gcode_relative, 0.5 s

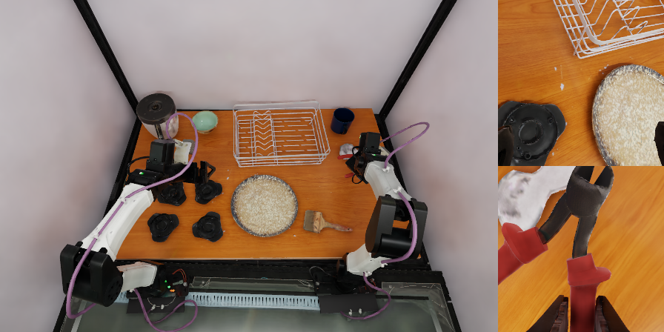R 367 -412 111, 45 -28 -85, -77 -61 -20, 14. L 329 158 199, 54 -50 -68, -35 -87 36, 89. Camera -155 -12 967, 54 1 -84, -1 -100 -2

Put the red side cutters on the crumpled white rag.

T1 G91 G1 X55.7 Y-29.8 Z-9.5 A0.8 B1.8 C-10.6 S0.0
